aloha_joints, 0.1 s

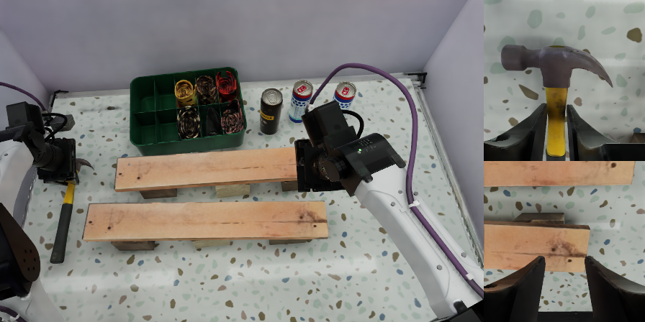R joints 25 102 99 -62 9 18, 367 -147 185, 44 5 -90, 9 -100 -1, 40. L joints 18 120 96 -48 4 11, 423 438 57, 31 3 -95, 11 -99 0, 19. Camera 49 -7 872, 47 2 -88, 2 -100 -1
[0.316, 2.093, 1.681, -0.844, 0.068, 0.196, 0.22, 0.435, 1.787, 1.735, -1.083, 0.150, 0.318, 0.47]

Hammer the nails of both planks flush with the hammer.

[0.316, 2.113, 1.613, -0.751, 0.073, 0.192, 0.00, 0.435, 1.787, 1.735, -1.083, 0.150, 0.318, 0.48]
